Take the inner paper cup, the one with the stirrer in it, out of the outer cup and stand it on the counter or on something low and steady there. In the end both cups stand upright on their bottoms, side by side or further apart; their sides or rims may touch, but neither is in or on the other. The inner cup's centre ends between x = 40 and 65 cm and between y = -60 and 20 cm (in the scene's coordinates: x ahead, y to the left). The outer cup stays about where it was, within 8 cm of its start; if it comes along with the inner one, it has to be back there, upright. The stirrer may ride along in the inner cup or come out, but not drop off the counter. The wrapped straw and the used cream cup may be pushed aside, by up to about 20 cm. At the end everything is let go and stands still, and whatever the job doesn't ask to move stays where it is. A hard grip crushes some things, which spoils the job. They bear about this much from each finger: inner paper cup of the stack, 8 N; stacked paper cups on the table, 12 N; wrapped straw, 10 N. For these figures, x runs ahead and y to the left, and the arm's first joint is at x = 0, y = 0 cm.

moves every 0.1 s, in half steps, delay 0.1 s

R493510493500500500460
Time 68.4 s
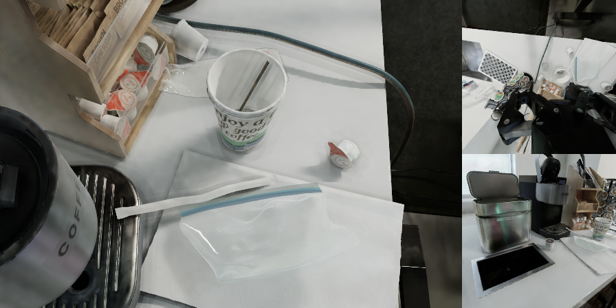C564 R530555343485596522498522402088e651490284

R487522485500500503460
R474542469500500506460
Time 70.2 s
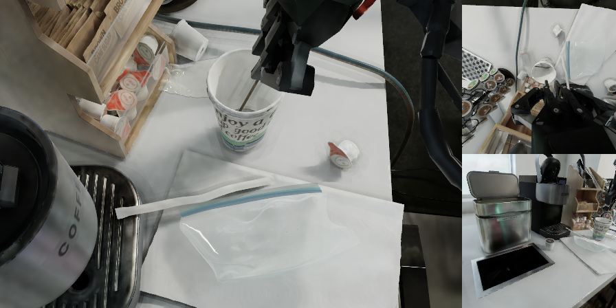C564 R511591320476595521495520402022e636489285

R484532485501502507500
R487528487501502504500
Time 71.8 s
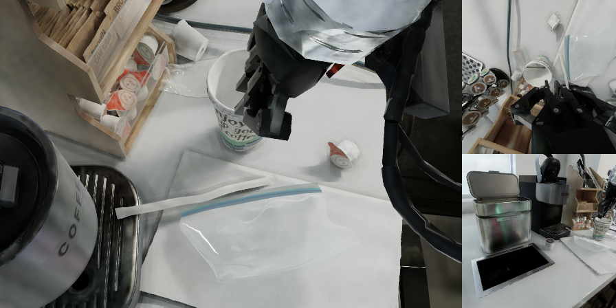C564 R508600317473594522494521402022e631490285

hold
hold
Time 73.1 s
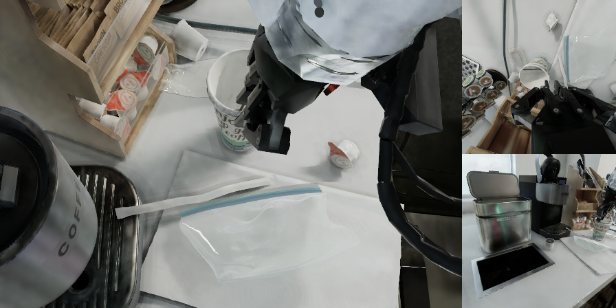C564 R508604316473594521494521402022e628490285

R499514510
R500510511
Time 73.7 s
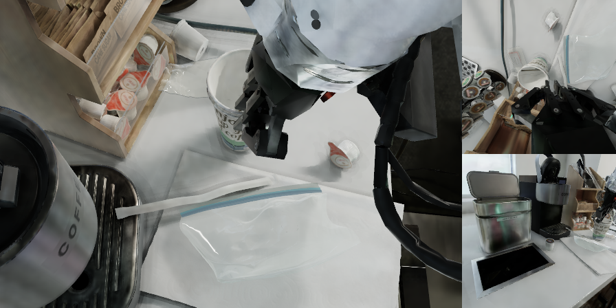C564 R508606316472594522494521402015e627491286

R501502510500502500492
R500502508
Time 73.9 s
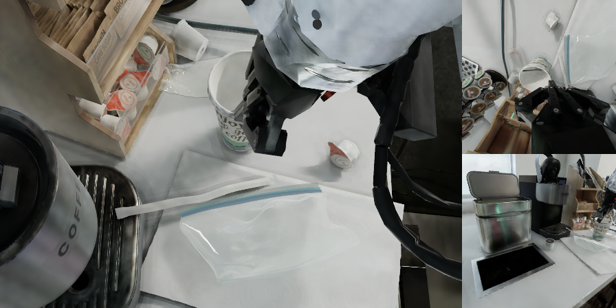C564 R508606317472594522493521402002e627491286

R500502506
R500502503
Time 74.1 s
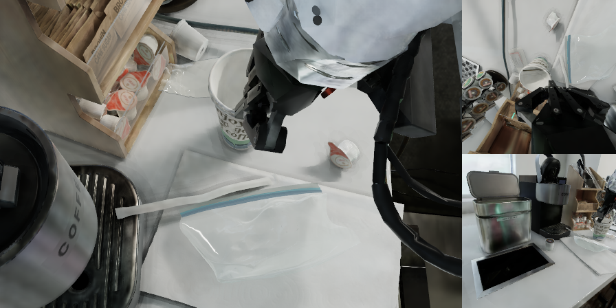C564 R508606317472594522493521402002e627491286

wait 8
R500492500
R500484500
R500460500
R500436500
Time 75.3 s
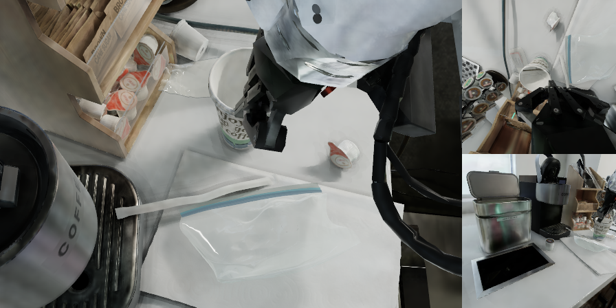C564 R508606318472593522492521402002e627491286

R501400499
R504370496
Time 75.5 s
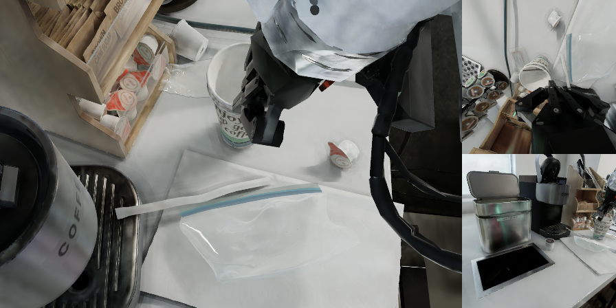C564 R507603319472593523492521403002e628490286

R508354489
R510352482
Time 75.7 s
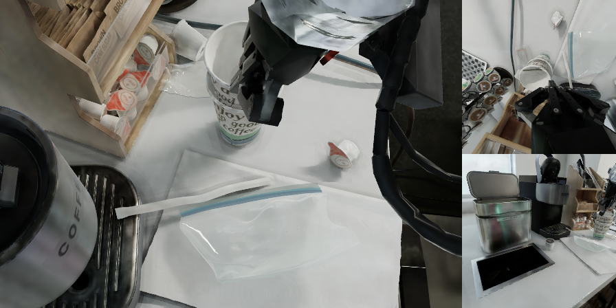C564 R507595320472593524491522403002e632490285

R511380477496494499498
R511408474496494499498
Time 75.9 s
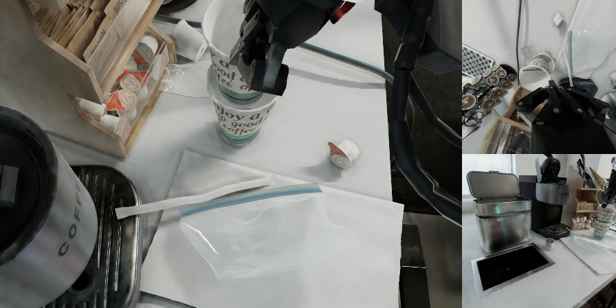C564 R507585321472593525490523403002e636489284

R511446474494494497498
R510468476494494497498
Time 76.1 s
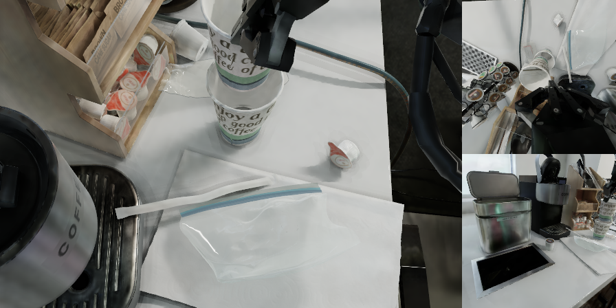C564 R507579321471593525491523403002e639489284

R507480476494496497498
R507482476494496497498
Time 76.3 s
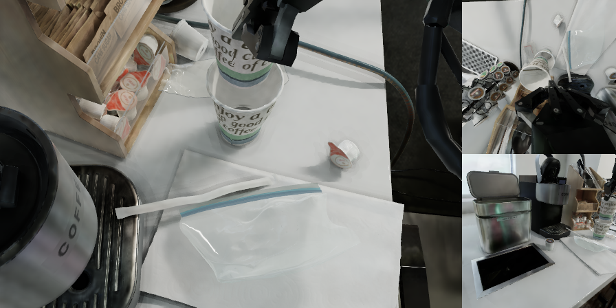C564 R507578320471593525491523403002e639489284

R507482476494496497498
R507482476494496497498
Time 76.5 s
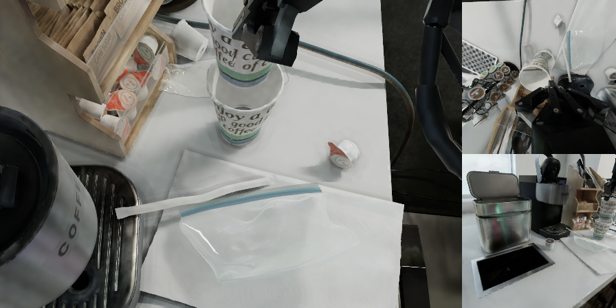C564 R507578320472593524491523403002e639489284

R505482480497496497498
R506486489
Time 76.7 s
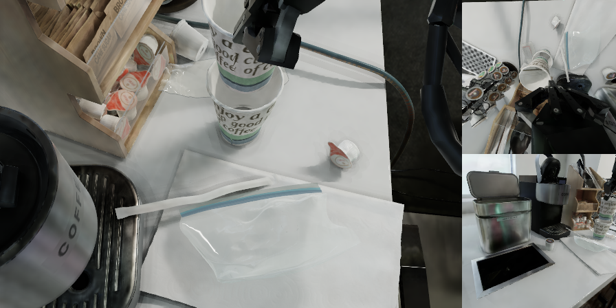C564 R508577318472593523492521403002e640489284

R504492493
R503498497
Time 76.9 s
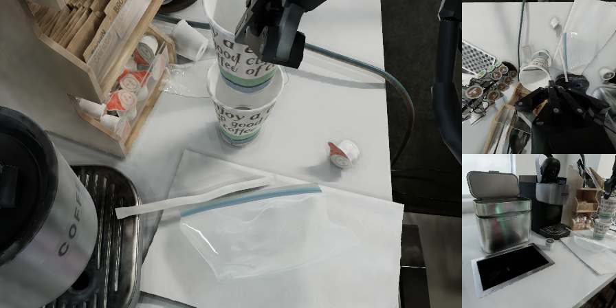C564 R508576318472593522493521403002e640489284

hold
hold
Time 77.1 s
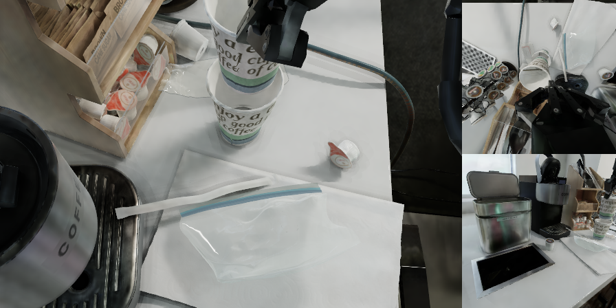C564 R508576317472594522493521402002e641489284

R500504503
R500504503
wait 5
R509502506
R517502508
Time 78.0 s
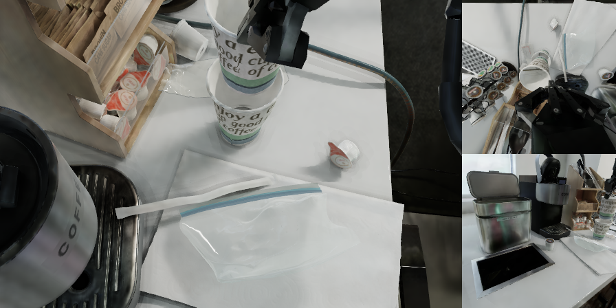C564 R508576317473594522493521402002e641489284

R540500519
R562496528
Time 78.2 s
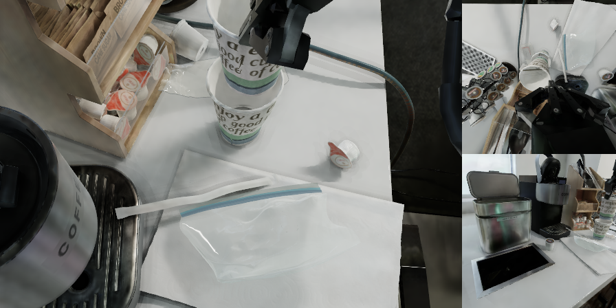C564 R509577318473594522493521402002e641489284

R584492535
R598490537
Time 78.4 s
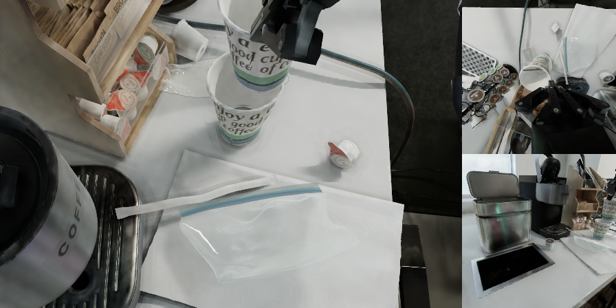C564 R512577320474594522493521402002e643489283

R594490533
R592508529
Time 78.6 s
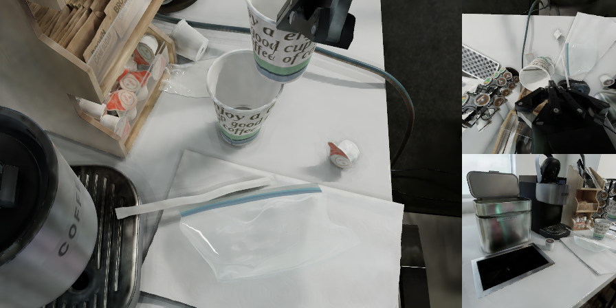C564 R518577323474594522493521402002e649489283

R591524528
R579532525
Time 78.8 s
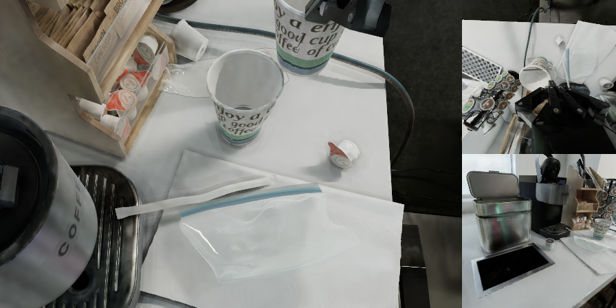C564 R525577325474594521493520402002e654490282

R557552522503498506498
R537568517504498507498
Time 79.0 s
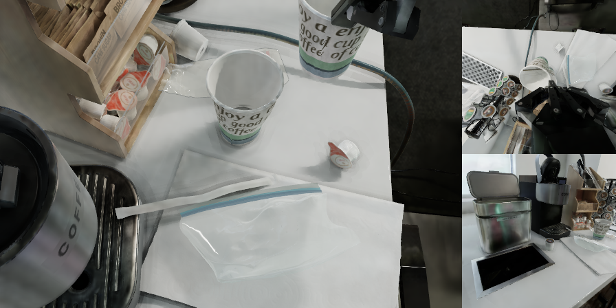C564 R531581326475595521492519402002e658490282

R524570513504498507498
R513576510504498504498
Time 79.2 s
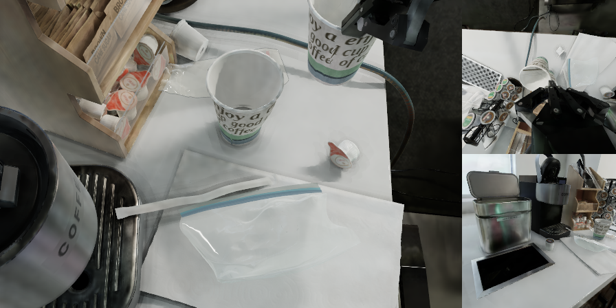C564 R534586327474594520493519402002e659491282

R503574508504498504498
R496562510
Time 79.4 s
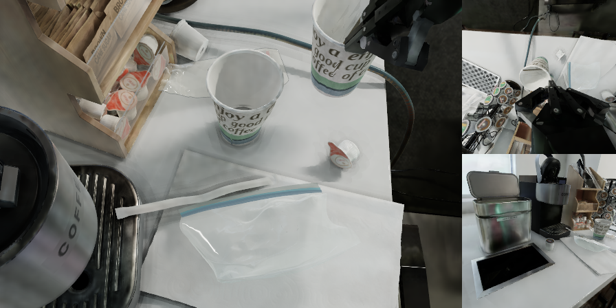C564 R535591327474594520493519402002e659491282

R494558511
R492550511
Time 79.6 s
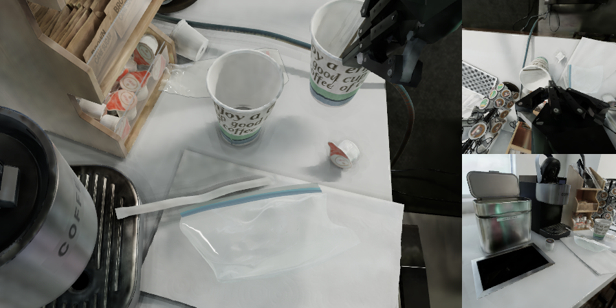C564 R536597327474594520494519402002e656490282

R492544511504502504498
R492532511504504504498
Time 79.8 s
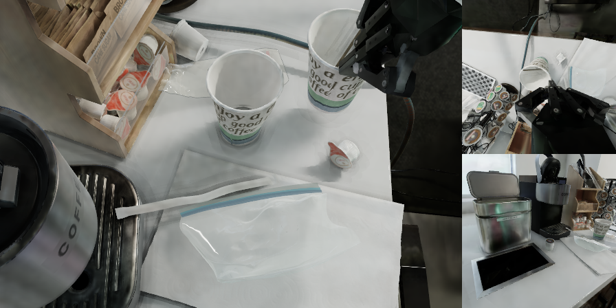C564 R536600327474594520495519402002e654490283

R493526510503504506498
R492522509503504506498
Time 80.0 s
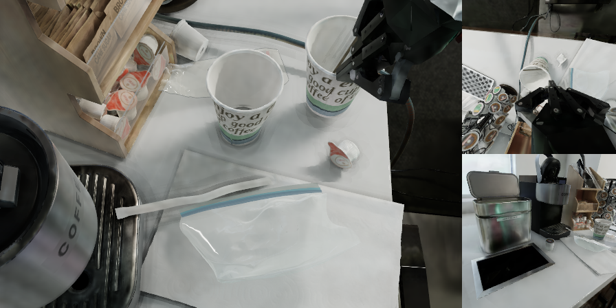C564 R535603327474594520495520402002e652490283

R493520507503504506498
R493520507503504506498
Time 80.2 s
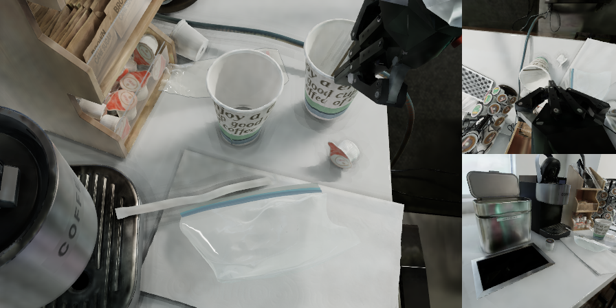C564 R535605327474594520495520402002e651489283

R493516507503504506498
R493516507504504504498
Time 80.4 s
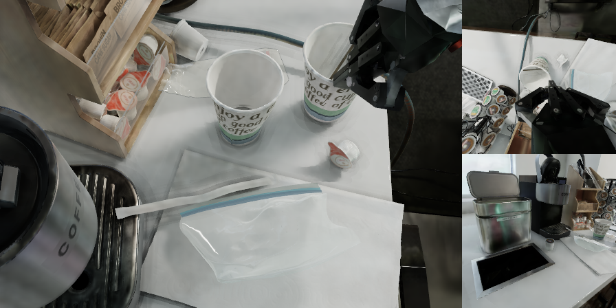C564 R535606327474594520495520402002e650489284

R493516507504504504498
R493512507501504504498
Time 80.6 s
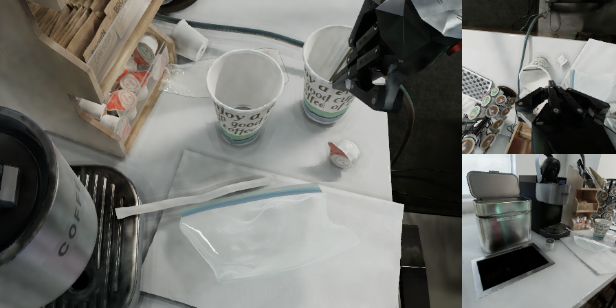C564 R535607328474594520495520402002e649489284

R494508506501504504498
R494504506503504506498
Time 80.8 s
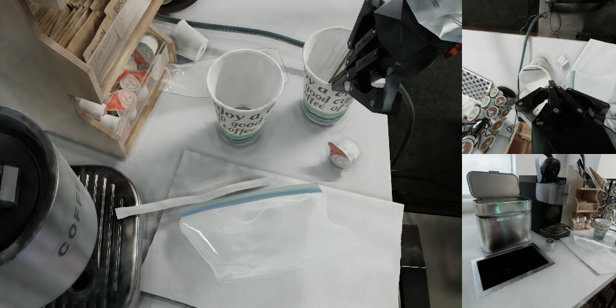C564 R535608328474594521495520402002e648489284

R493500504503504506498
R493500504503504506498
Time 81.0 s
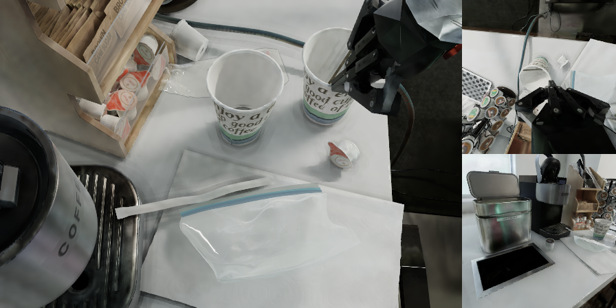C564 R535608328474594521495520402002e648489284

R493500504501504504498
R496502504
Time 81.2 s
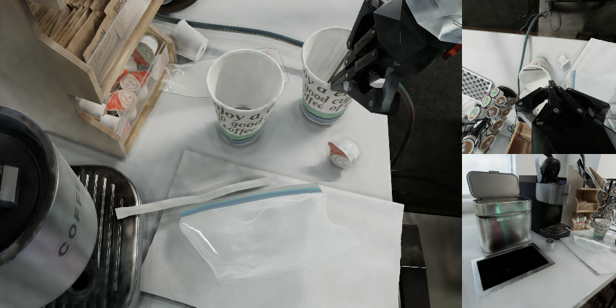C564 R535608328473594521495520402002e648489284

R497502503
hold
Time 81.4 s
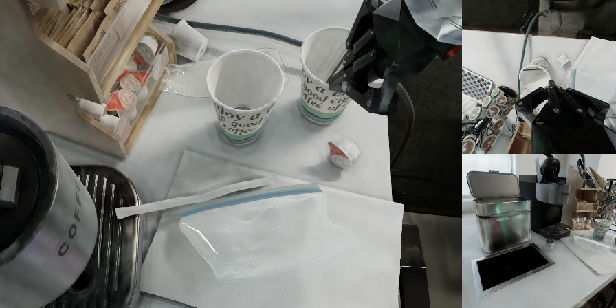C564 R535608328473594521494520402002e647489284

hold
hold
